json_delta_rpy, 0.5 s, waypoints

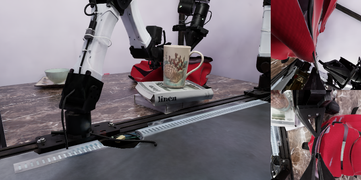R 240 -185 181, 0 34 -94, 100 -6 -2, 8. L 242 -127 137, 20 -96 -21, 47 -9 88, 2. Camera -552 563 269, 83 -49 -25, -51 -86 -1

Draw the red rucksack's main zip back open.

{"right": {"position": {"x": 9.3, "y": 14.5, "z": -3.1}, "rotation": {"roll": 1.1, "pitch": -3.0, "yaw": 0.1}, "grip": 0.00}, "left": {"position": {"x": -2.9, "y": -1.7, "z": 0.1}, "rotation": {"roll": 0.2, "pitch": 0.0, "yaw": -0.2}, "grip": 0.26}}
